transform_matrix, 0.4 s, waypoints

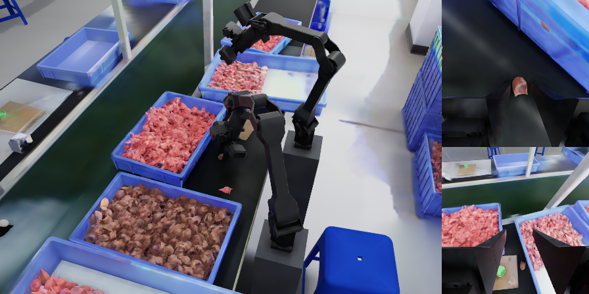R 352 -352 268, 69 -20 -69, -24 -97 4, 46. L 282 -72 14, 29 23 -93, 63 -78 0, 36. Camera -9 869 968, 22 -70 -68, -96 -29 -1
right matrix: 0.679 -0.239 0.694 0.352 -0.140 -0.970 -0.197 -0.352 0.721 0.036 -0.692 0.268; gripper: 0.046
left matrix: 0.722 0.628 0.292 0.282 0.583 -0.778 0.234 -0.072 0.374 0.001 -0.927 0.014; gripper: 0.036

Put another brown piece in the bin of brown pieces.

right matrix: 0.679 -0.239 0.694 0.352 -0.140 -0.970 -0.197 -0.352 0.721 0.037 -0.692 0.267; gripper: 0.045
left matrix: 0.721 0.628 0.292 0.281 0.583 -0.778 0.234 -0.071 0.374 0.001 -0.927 0.018; gripper: 0.000
